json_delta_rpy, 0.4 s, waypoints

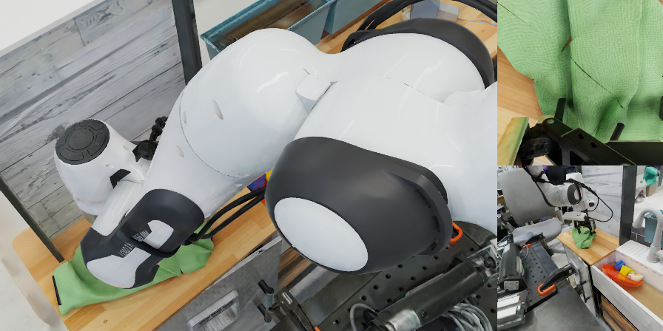R 615 265 10, 3 0 -100, -48 88 -2, 88. Camera 186 321 913, 41 -31 -86, -59 -80 0

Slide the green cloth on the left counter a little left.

{"arm": {"position": {"x": -7.8, "y": 14.9, "z": 21.8}, "rotation": {"roll": 0.4, "pitch": 1.6, "yaw": 3.0}}}
